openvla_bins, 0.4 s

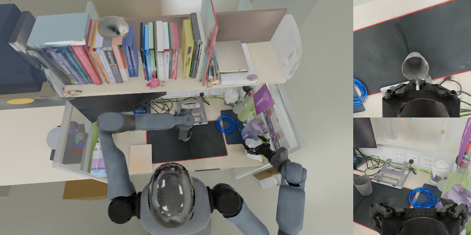R 429 128 1071, -34 -42 84, 90 -40 17, 103. L 59 78 1202, 6 21 98, -98 -16 10, 8. Camera 1305, -2 -43 -90

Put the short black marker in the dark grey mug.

128 128 128 128 128 128 255 129 133 135 124 127 129 0
